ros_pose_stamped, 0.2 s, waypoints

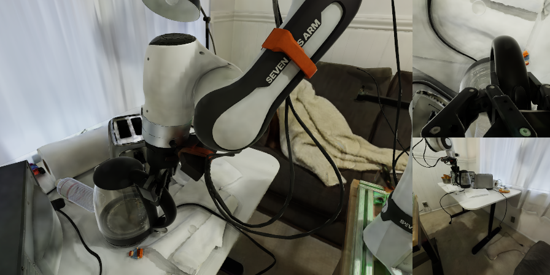R 504 273 164, 18 4 -98, -21 98 0, 37. Camera 208 544 551, 46 -73 -51, -84 -54 1
pose: {position: {x: 0.5038, y: 0.2734, z: 0.1640}, orientation: {x: -0.106, y: 0.990, z: 0.009, w: 0.092}}
gripper: {position: 0.0367}

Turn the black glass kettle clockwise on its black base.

pose: {position: {x: 0.5050, y: 0.2839, z: 0.1620}, orientation: {x: -0.072, y: 0.994, z: 0.006, w: 0.086}}
gripper: {position: 0.0002}
